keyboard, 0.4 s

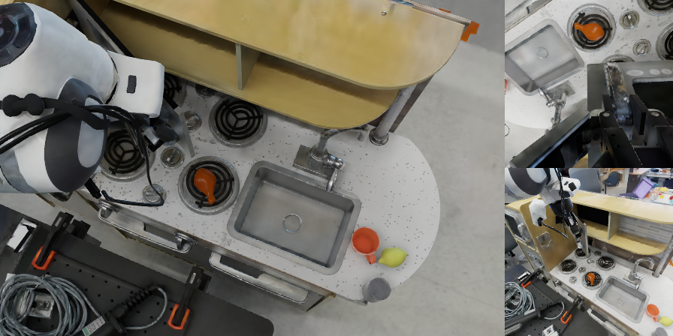R -146 721 332, 21 96 17, -61 0 79, 23. Camera 1081, 0 94 34, 100 0 0

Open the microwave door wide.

> a43 s18 k2 e10 j3 x23
